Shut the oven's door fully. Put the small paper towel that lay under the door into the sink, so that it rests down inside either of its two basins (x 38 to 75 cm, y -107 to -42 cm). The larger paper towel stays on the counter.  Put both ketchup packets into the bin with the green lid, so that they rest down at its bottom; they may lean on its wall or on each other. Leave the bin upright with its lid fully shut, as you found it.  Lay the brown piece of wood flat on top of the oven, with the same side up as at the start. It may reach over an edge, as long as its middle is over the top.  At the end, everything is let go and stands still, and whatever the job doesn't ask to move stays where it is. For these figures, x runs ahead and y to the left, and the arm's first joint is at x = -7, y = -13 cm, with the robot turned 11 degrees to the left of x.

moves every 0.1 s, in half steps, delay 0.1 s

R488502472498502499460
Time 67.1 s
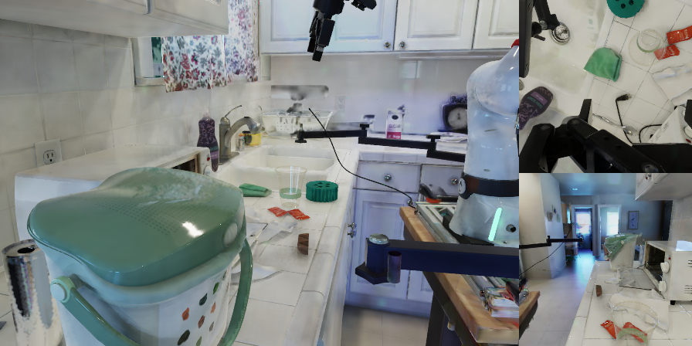C515 R534493517478594527503528404088e661433457

R478506444498502499460
R466508420495504497460
R471508429495504497460
R471508429493506498460
R469506428491506496460
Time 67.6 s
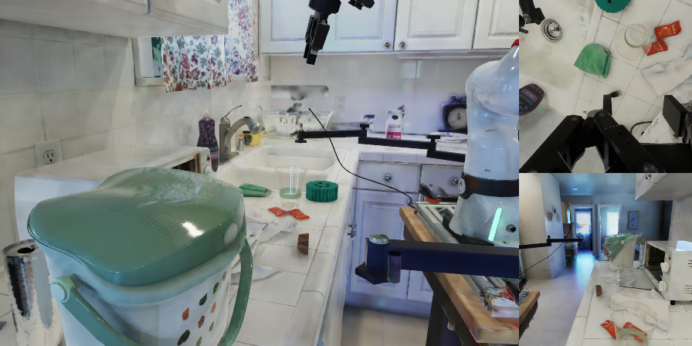C515 R530495507479594526503528404049e660433456

R464504419491506496460
R469500436493506496467
R466500433493506496477
R465500429493506496487
R460500418491506496500
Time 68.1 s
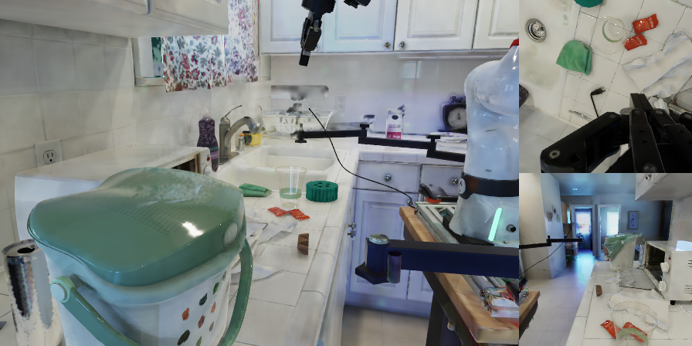C515 R525496493481595524502524403001e656432456

R466500433493506496500
R465500431493506496500
R464500427493508496500
R459500416491508496500
R466500433493506496500
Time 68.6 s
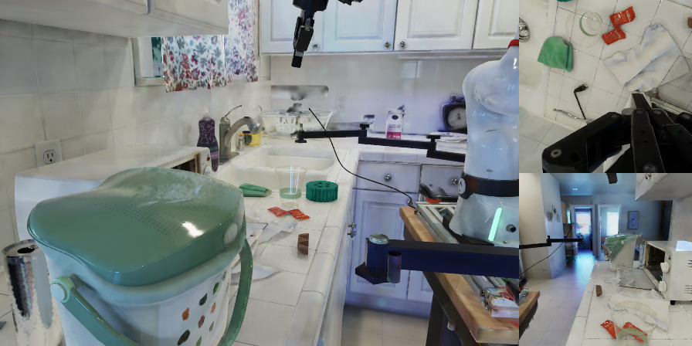C515 R520498480483596521500521402000e651430457

R465500431493506496500
R464500427492506494500
R461500416490506495500
R465500431493506496500
R465500429493506496500
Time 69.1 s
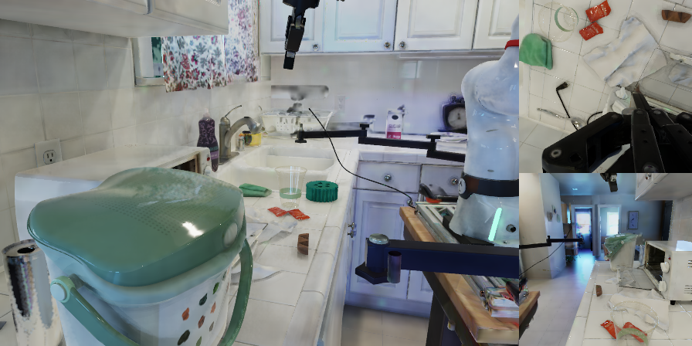C515 R514499466485597518498518402000e645428456

R464502425492508494500
R460502414492508494500
R465500429493506496500
R462500428493506496500
R463500423492506494500
